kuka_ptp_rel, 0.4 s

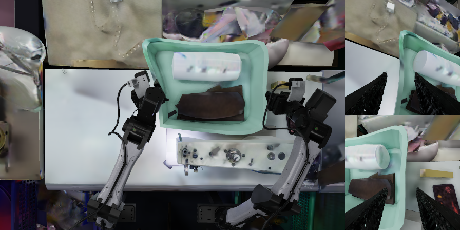R joints -25 131 129 -65 -25 -19, 511 -400 160, 49 23 -84, 3 -97 -25, 61. L joints -23 125 115 -42 -16 -39, 542 64 173, 65 2 -76, 28 -93 22, 57. Camera 462 -12 1098, -3 -1 -100, 1 -100 1

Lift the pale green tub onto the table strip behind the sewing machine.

R: PTP_REL {A1 -0.04, A2 0.14, A3 0.30, A4 -0.13, A5 -0.01, A6 -0.04}
L: GRIP(58.3)
